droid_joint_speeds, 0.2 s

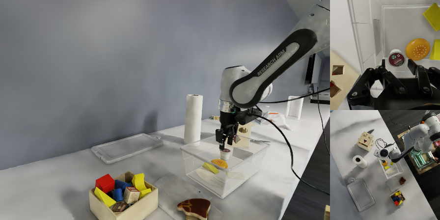R joints -8 -10 1 -147 -11 142 7, 450 -77 73, 7 -13 -99, 8 99 -12, 60. Camera 135 594 359, 72 -67 -19, -67 -74 3

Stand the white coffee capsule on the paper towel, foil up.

[-0.01, 0.08, -0.01, -0.02, -0.03, 0.10, 0.03, 0.31]
